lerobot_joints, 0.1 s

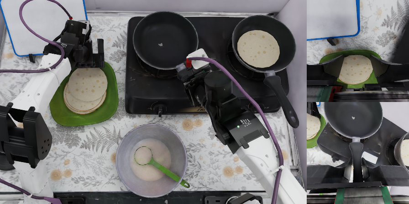R joints 25 83 67 -21 4 -6, 379 -146 201, 75 27 -60, 43 -89 14, 30. L joints -11 132 109 -40 -5 -11, 518 216 43, 46 0 -89, 2 -100 2, 92. Camera 145 -3 852, 26 -3 -96, -1 -100 3
{"right_j1.pos": 24.7, "right_j2.pos": 82.5, "right_j3.pos": 66.8, "right_j4.pos": -21.3, "right_j5.pos": 3.7, "right_j6.pos": -6.2, "right_grip.pos": 32, "left_j1.pos": -11.0, "left_j2.pos": 132.5, "left_j3.pos": 109.2, "left_j4.pos": -40.0, "left_j5.pos": -4.7, "left_j6.pos": -10.9, "left_grip.pos": 100}

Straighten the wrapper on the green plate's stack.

{"right_j1.pos": 24.7, "right_j2.pos": 82.5, "right_j3.pos": 66.8, "right_j4.pos": -21.3, "right_j5.pos": 3.7, "right_j6.pos": -6.2, "right_grip.pos": 0, "left_j1.pos": -10.4, "left_j2.pos": 130.4, "left_j3.pos": 103.8, "left_j4.pos": -37.5, "left_j5.pos": -4.4, "left_j6.pos": -10.2, "left_grip.pos": 100}
